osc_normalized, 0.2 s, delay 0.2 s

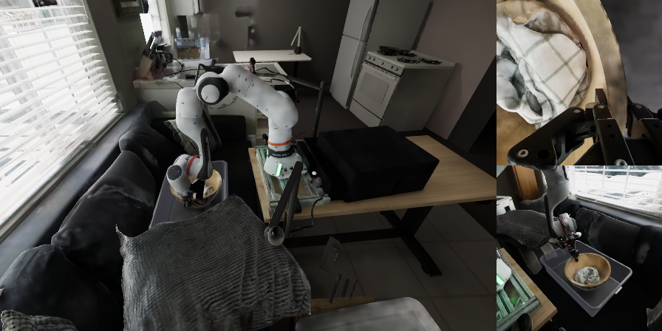R 478 -4 130, -5 -38 -92, 13 92 -38, 16. Camera 253 974 1078, -8 -80 -59, -99 10 0

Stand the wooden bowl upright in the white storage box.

[0.002, 0.000, 0.003, -0.003, 0.007, 0.000, -0.53]
